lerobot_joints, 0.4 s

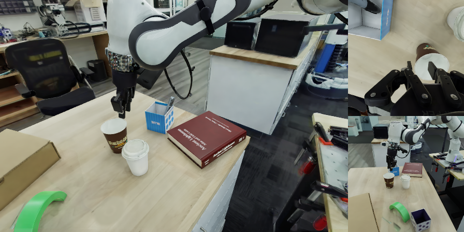R joints 9 51 14 -67 -15 129 8, 780 241 145, 20 3 -98, -29 95 -3, 40. Camera 377 606 472, 41 -72 -56, -88 -48 -2
{"j1.pos": 8.6, "j2.pos": 50.8, "j3.pos": 13.9, "j4.pos": -66.7, "j5.pos": -15.2, "j6.pos": 128.6, "j7.pos": 7.5, "grip.pos": 45}

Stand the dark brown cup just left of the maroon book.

{"j1.pos": 9.5, "j2.pos": 55.2, "j3.pos": 15.2, "j4.pos": -61.3, "j5.pos": -14.6, "j6.pos": 129.5, "j7.pos": 5.3, "grip.pos": 46}
